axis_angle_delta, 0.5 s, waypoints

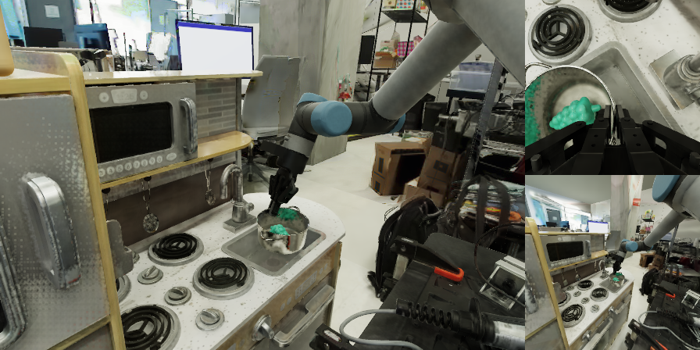R 706 -197 92, 7 40 -91, 89 -44 -12, 6. Camera 225 394 466, 62 -70 -35, -74 -67 3

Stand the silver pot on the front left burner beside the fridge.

position: -5.3 12.4 1.9; rotation: 0.01 0.00 -1.00 39.3; gripper: 0.0
